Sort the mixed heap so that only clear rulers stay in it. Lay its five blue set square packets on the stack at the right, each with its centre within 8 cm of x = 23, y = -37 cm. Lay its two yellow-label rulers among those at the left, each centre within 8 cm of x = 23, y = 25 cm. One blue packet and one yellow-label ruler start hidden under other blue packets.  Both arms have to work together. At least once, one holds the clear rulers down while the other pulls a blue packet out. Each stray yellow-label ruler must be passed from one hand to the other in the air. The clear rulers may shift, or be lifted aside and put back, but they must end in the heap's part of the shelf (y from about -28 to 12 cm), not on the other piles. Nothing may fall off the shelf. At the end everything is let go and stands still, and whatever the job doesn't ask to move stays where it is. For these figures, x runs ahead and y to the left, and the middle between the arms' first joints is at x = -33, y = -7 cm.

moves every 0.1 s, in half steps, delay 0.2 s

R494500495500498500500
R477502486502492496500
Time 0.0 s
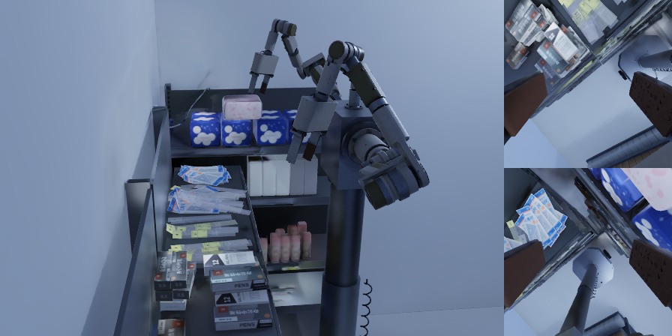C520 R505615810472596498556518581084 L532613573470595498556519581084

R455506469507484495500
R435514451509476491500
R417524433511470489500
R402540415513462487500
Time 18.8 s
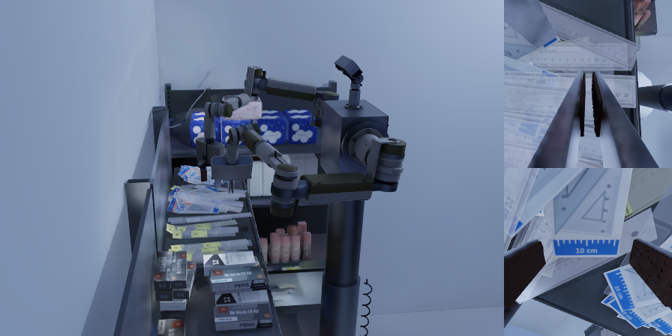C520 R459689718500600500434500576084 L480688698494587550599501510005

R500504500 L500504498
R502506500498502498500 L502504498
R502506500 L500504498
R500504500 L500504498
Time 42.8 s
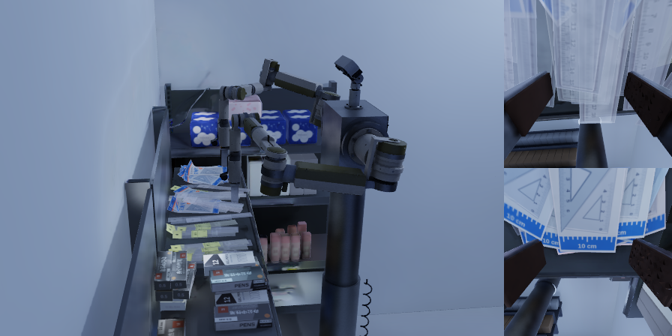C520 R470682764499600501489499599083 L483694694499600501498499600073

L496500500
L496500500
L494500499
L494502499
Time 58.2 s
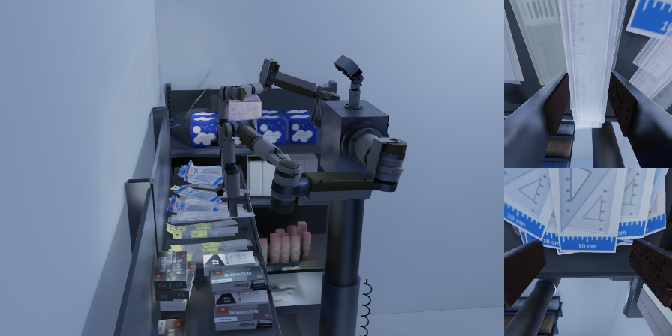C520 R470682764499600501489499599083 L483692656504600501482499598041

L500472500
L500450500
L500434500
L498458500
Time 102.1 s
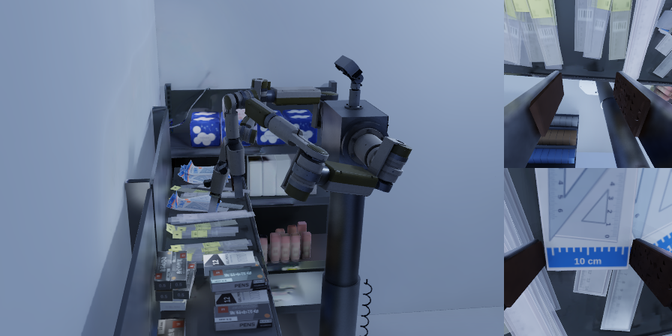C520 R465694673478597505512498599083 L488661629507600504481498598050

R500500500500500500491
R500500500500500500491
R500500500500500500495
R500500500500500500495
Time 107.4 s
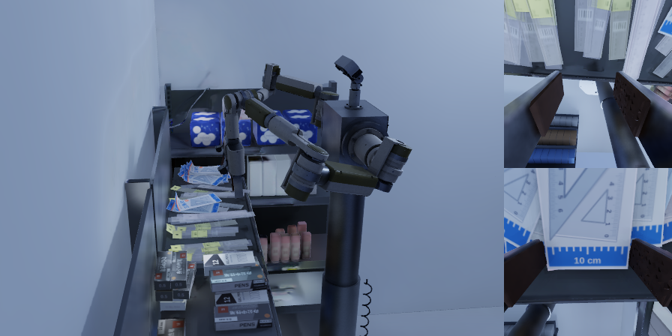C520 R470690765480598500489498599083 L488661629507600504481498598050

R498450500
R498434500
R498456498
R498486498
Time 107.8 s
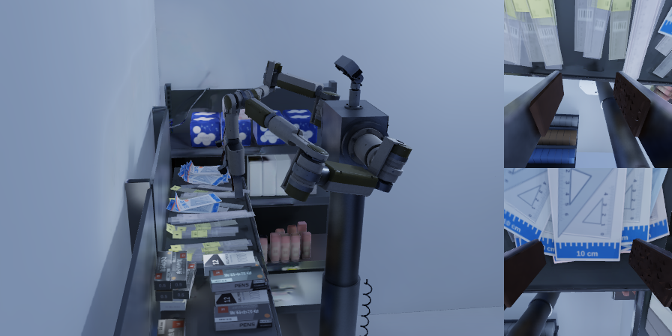C520 R470681765480598499489499599083 L488661629507600504481498598050

hold
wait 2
R496500498
R487500489500498498500
R475498473500496498500
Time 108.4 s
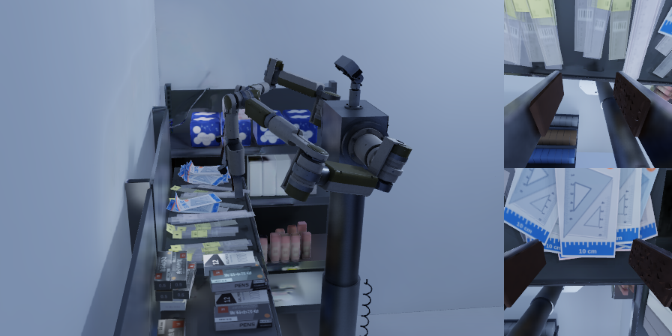C520 R469679764479598499489499599083 L488661629507600504481498598050

R462498460502494496500
R455500447503490494500
R451502432503488494500
R448506420503488494500
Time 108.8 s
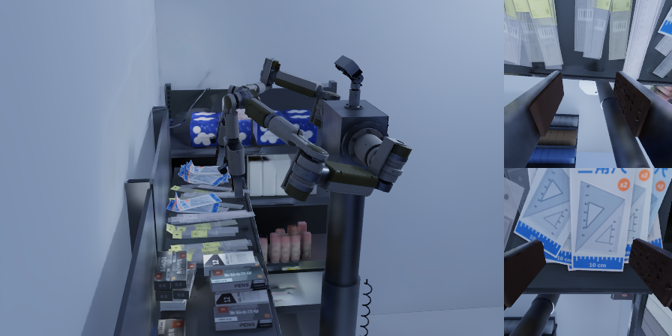C520 R462679757482598500484498599083 L488661629507600504481498598050

R449508408503488494500
R455510399501486494500
R459514391501484492500
R468518388503484492500
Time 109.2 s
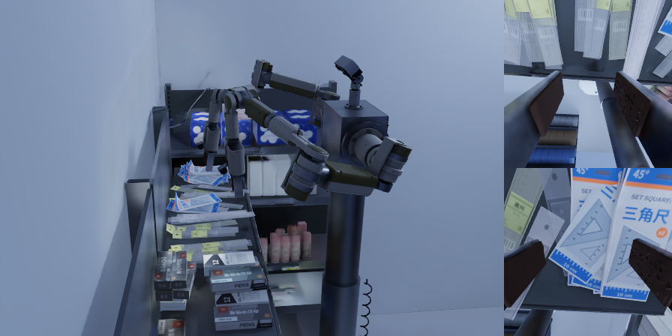C520 R451680739486599500475497597083 L488661629507600504481498598050

R478520385503486492500
R490522386501486492500
R500524387501484492500
R507524394501486492500
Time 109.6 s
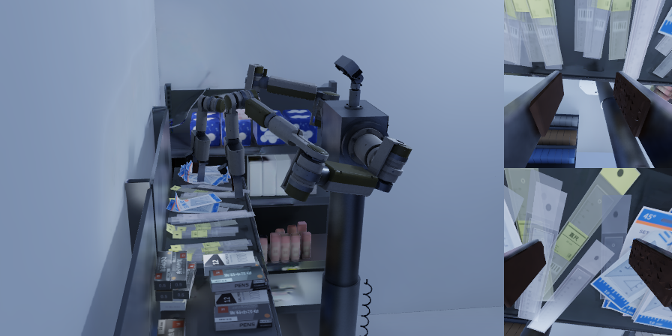C520 R445684716492600500465497594083 L488661629507600504481498598050

R514522403501488494500
R519522414501488494500
R520520428500490496500
R520516442500492496500
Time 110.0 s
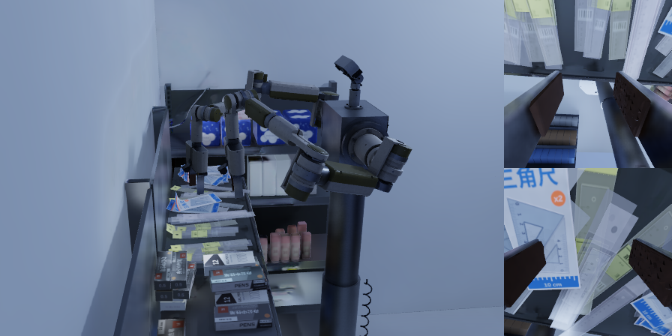C520 R447688696497600500456499590083 L488661629507600504481498598050

R517510458500494496500
R509506475
R503504490
hold
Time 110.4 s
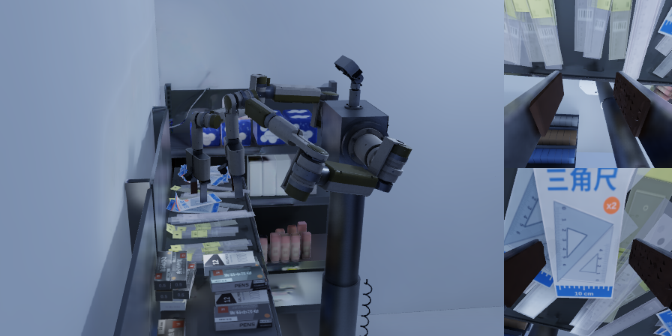C520 R450691688499600500452500588083 L488661629507600504481498598050

hold
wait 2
R500500500498500500500
R498502500494500497500
R496502502494500495500
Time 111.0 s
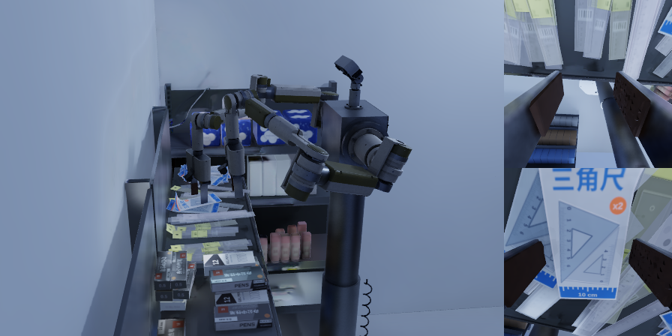C520 R450691687499600500452500588083 L488661629507600504481498598050

R496502502494500495500
R496502502494500497500
R498504502494500497500
R498504502494500497500
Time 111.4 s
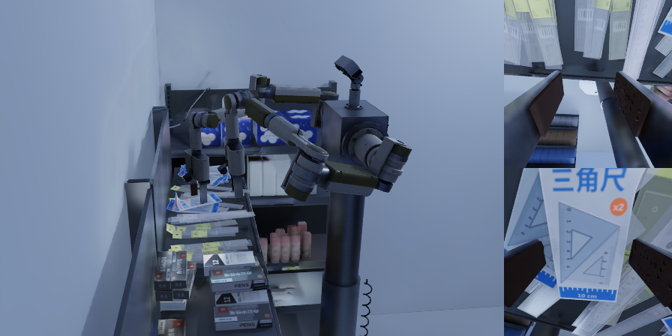C520 R449691687502600496452505588083 L488661629507600504481498598050

R498504502
R498504502
R500504500498502498500
R500504500
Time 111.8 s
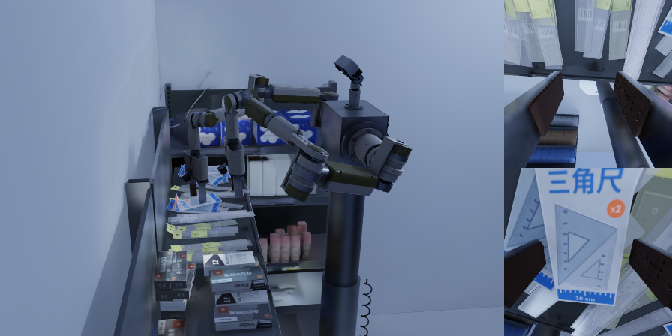C520 R449692687503600493452508588083 L488661629507600504481498598050

hold
R500504500
R500504498
R500506500
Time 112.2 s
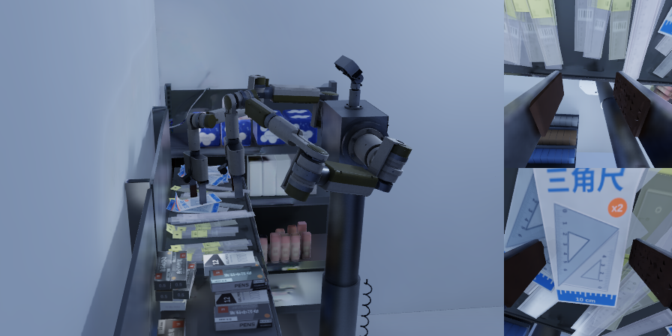C520 R449693687504600493453509588083 L488661629507600504481498598050

R500506500
hold
R502500498
R502498496
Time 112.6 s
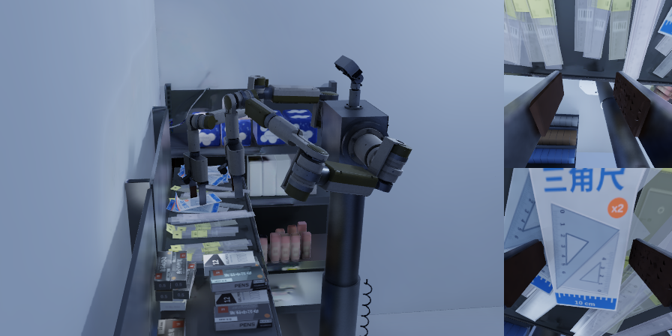C520 R449694687505600492453509588083 L488661629507600504481498598050

R502498496
R502498496
R502500496
R502500496
R502500496502500500500
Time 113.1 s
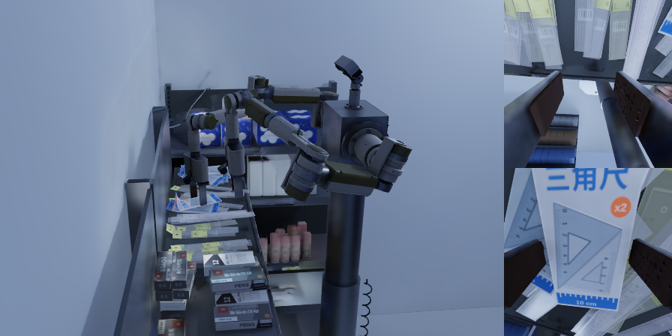C520 R449694687504600493452509588083 L488661629507600504481498598050

R500502496506498503500
R500504496508498505500
R502506498508500505500
R502506498508500505500
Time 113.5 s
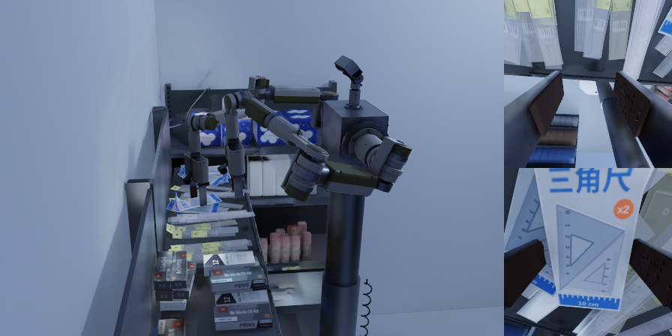C520 R449694686502600496452505587083 L488661629507600504481498598050

R502506498508500505500
R502504498508500503500
hold
R500500500
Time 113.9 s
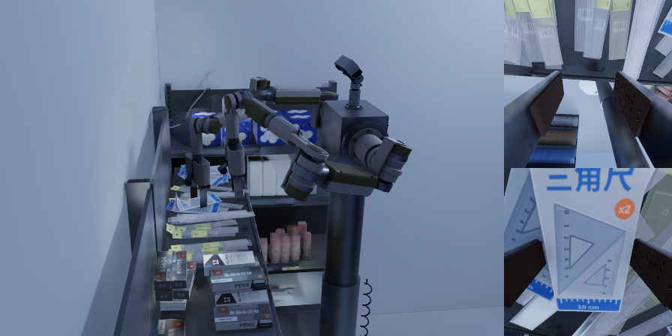C520 R449695686500600501452499588083 L488661629507600504481498598050

R500500500
R500498498
R502496498
R502496500
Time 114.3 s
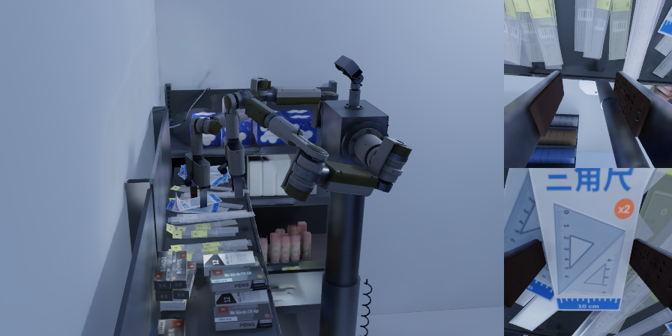C520 R449695686499600502452498588083 L488661629507600504481498598050

hold
hold
hold
hold
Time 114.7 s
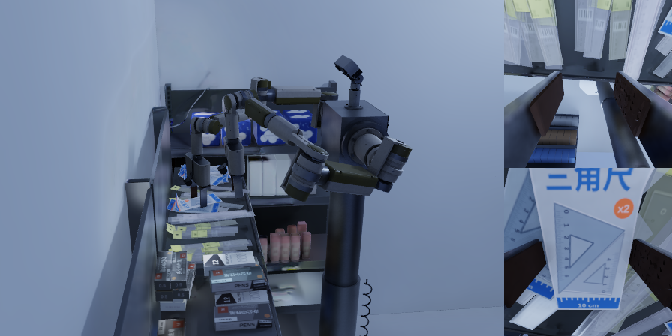C520 R450695686499600502452498588083 L488661629507600504481498598050

R500502498
hold
hold
hold
hold
hold
R500502500
R500504500
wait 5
R500502500498500498500
hold
hold
hold
hold
R500500500498500500492
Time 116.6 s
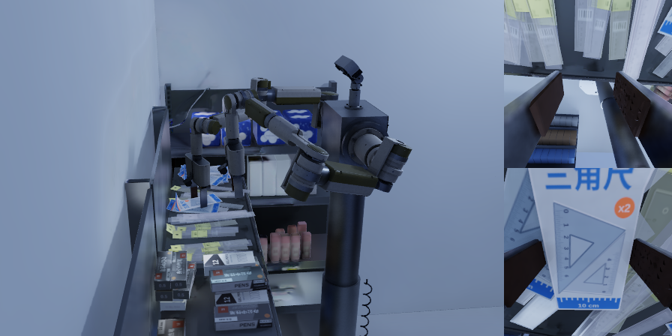C520 R450695686500600502452499588083 L488661629507600504481498598050

R500500500498500500492
R500500502500500500495
R500502502500500500495
R500490500500500500495
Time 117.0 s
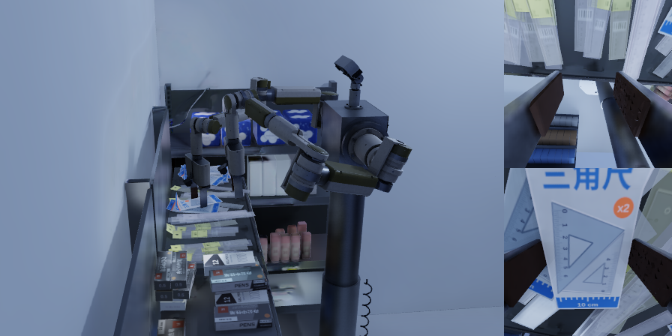C520 R450695686500600501452500588080 L488661629507600504481498598050

R500478500500500500505
R513468507
R527462513
R530458519
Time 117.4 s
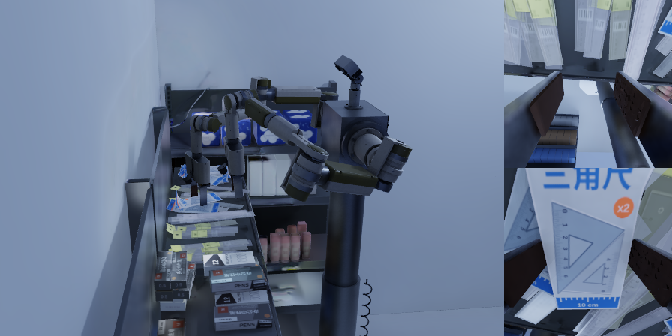C520 R451691686501600501452500588080 L488661629507600504481498598050

R530458519
R515476512
R502492504
hold
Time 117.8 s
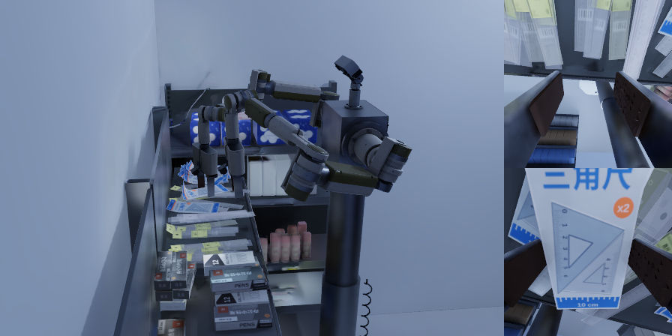C520 R457684689500600501452500587080 L488661629507600504481498598050

hold
R497500510
R486500537500506500500
R472500573500512500500
R464498609500516502500
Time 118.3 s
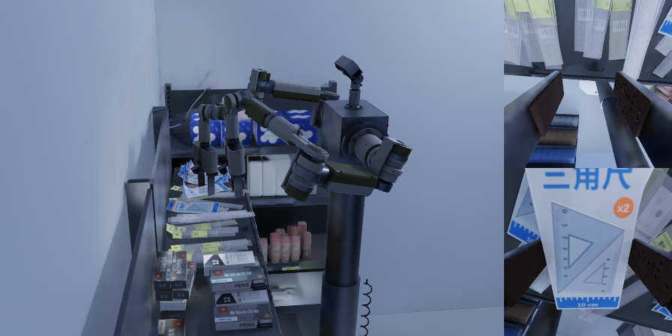C520 R456684692500600500453500588080 L488661629507600504481498598050

R463500635500520502500
R469502654500524500500
R482506665500524500500
R494508666500524500500
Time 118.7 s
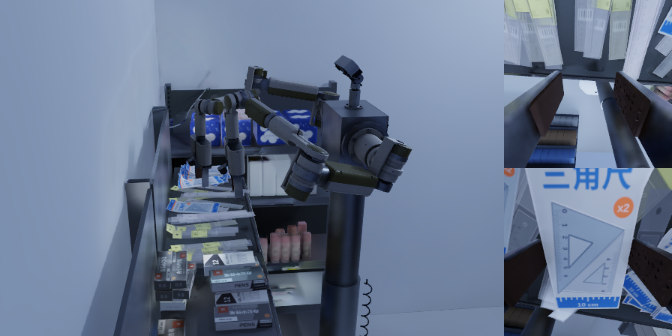C520 R449684718500600500466500594080 L488661629507600504481498598050

R507508658498524500500
R517508641498522502500
R523510619500518500500
R523508589500514500500
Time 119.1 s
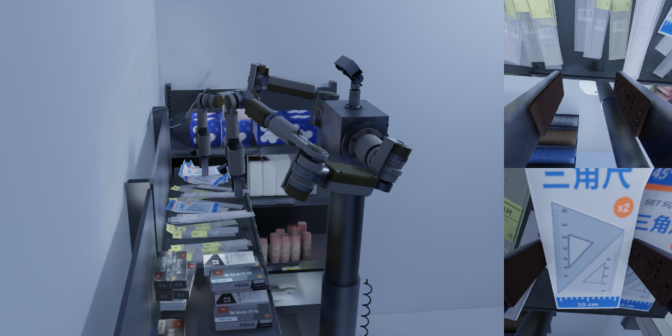C520 R451686750499600500482500598080 L488661629507600504481498598050

R515504552500510500500
R506502521
R500500504
hold
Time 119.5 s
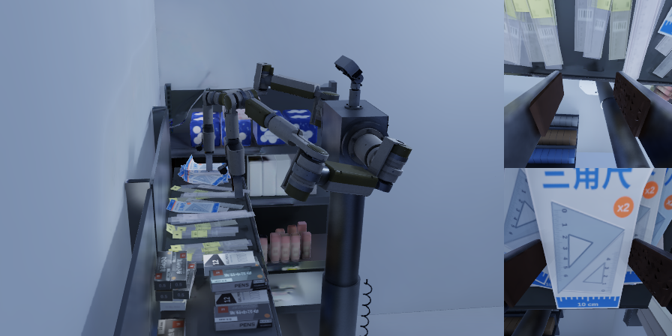C520 R454687763500600500489500599080 L488661629507600504481498598050

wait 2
R500508500
R500520500
R502522500
R502512500
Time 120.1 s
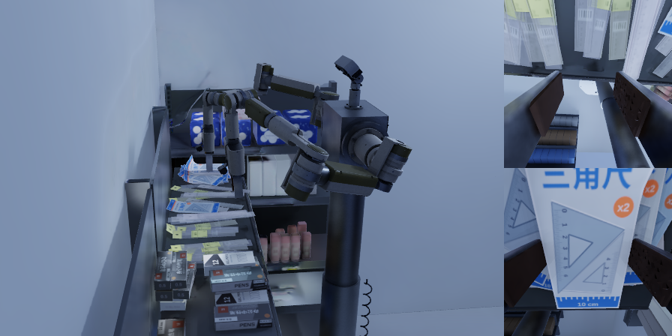C520 R454688763500600500489500599080 L488661629507600504481498598050

hold
hold
hold
hold
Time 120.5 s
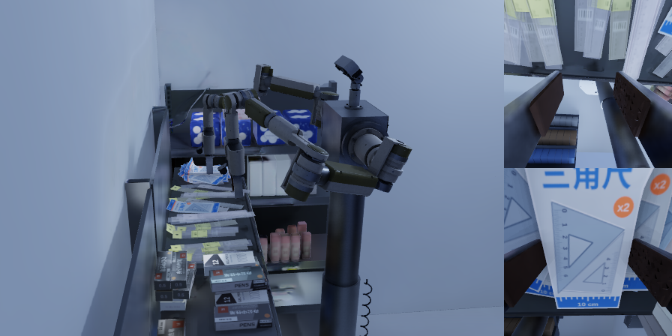C520 R454690763500600500489500599080 L488661629507600504481498598050

R500498500500500500514
R500496500
R500484500
R500472500
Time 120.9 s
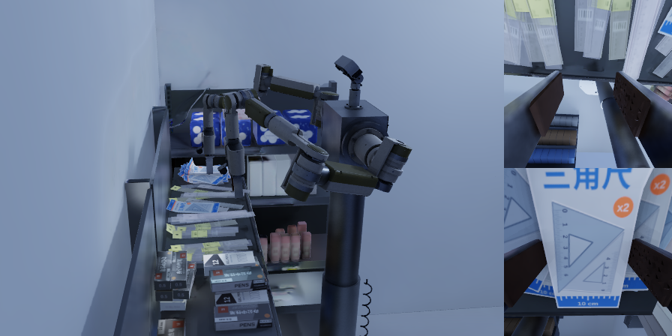C520 R454690763500600500489500599083 L488661629507600504481498598050

R498450500
R498434500
R498456500
R498486500
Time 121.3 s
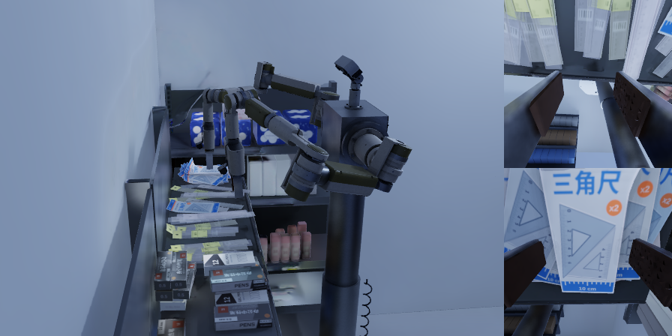C520 R454681763500600500490500599083 L488661629507600504481498598050

hold
hold
R497502492
R485504470502502502500
R474506439503504506500
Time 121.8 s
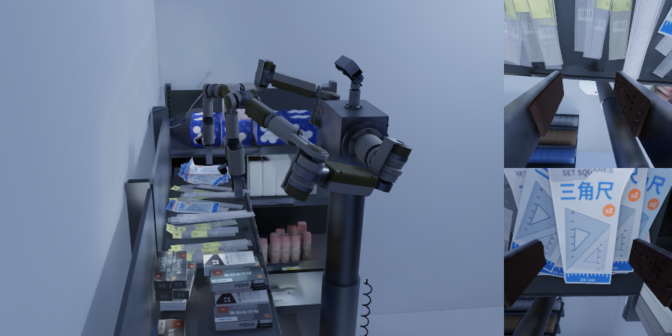C520 R453679762499600500489500599083 L488661629507600504481498598050

R466510408503504506500
R464516382505506509500
R469520356505508511500
R481522339505506511500
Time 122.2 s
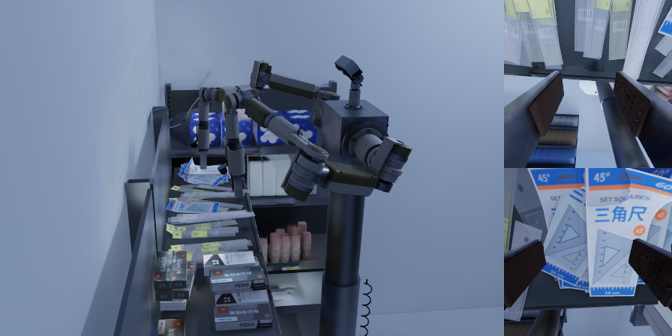C520 R446681745494600503495497600083 L488661629507600504481498598050

R494526328503506510500
R509528324503506512500
R522528329501506512500
R535526339499506510500
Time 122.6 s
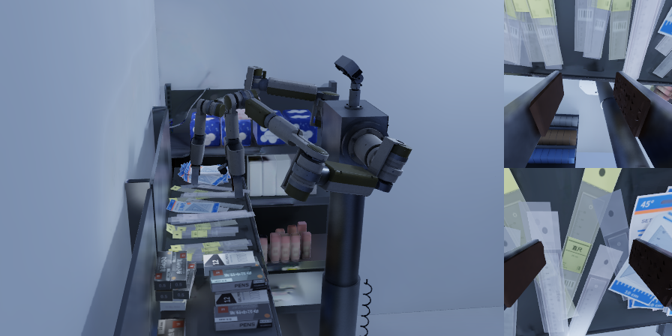C520 R443685715487599506500494600083 L488661629507600504481498598050

R543522358499504510500
R545520382499502508500
R537514413499502506500
R524508448
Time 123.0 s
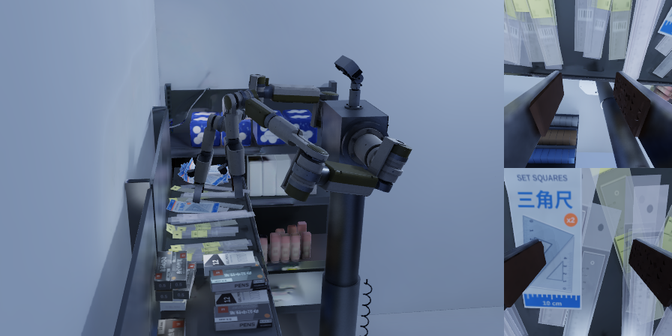C520 R450690684479598506506495600083 L488661629507600504481498598050

R510504479
R502500496
hold
hold
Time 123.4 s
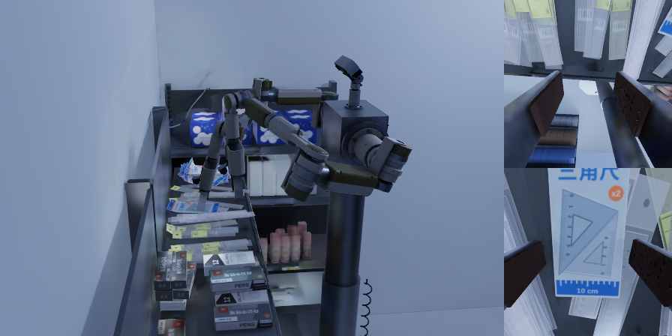C520 R454692675478597506506496600083 L488661629507600504481498598050

hold
R500502502498500502500
R500504502494502501500
R498504504494502501500
R498504504494500501500
R498504504494500501500
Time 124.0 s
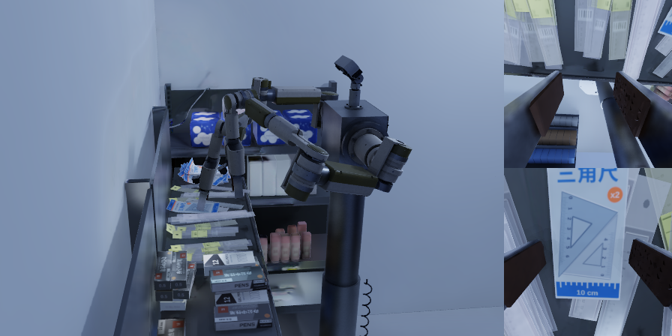C520 R454692675477597503507499600083 L488661629507600504481498598050

R498504504494502503500
R500502504494502501500
R500502504
R500504502
